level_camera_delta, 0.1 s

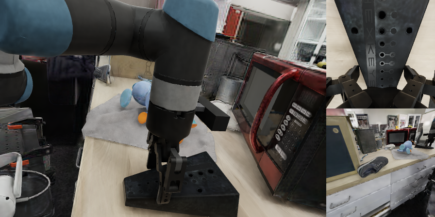R 36 255 289, 1 100 -1, 27 -1 -96, 79. Camera 297, 7 36 93, 98 -18 0

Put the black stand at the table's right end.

R498511500501500501506
